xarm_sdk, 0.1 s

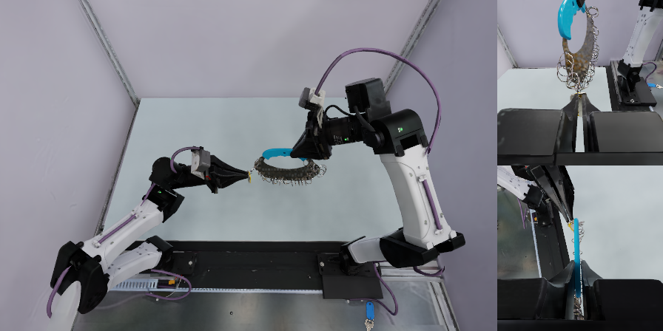R 190 -93 416, 13 88 -46, 96 -23 -17, 7. L 179 38 322, 8 -98 17, -99 -10 -7, 3. Camera -184 8 967, 52 2 -86, 1 -100 -1
right.set_servo_cartesian([190.2, -92.7, 415.7, -159.6, -60.5, 58.5])
right.set_gripper_position(69)
left.set_servo_cartesian([178.8, 38.5, 322.0, -22.6, -79.5, 117.8])
left.set_gripper_position(33)

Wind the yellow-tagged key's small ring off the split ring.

right.set_servo_cartesian([183.5, -88.1, 422.8, -165.0, -57.8, 64.2])
right.set_gripper_position(0)
left.set_servo_cartesian([176.1, 32.4, 313.9, -34.4, -82.5, 128.6])
left.set_gripper_position(0)
